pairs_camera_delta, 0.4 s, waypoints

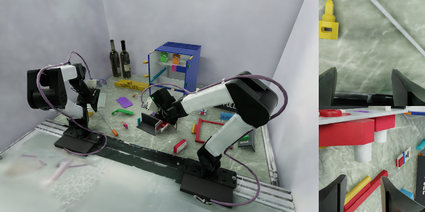R 69 46 845, -2 3 100, 39 -92 3, 31. L -374 16 944, 14 58 80, 98 2 -19, 54. Camera 627, 0 -82 -58

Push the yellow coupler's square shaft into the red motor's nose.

R: position x=+0 y=+0 z=+0 rotation rx=+0.0 ry=+0.0 rz=-0.1 grip=-1 | L: position x=-34 y=+6 z=+12 rotation rx=+6.7 ry=+7.0 rz=+8.1 grip=+1
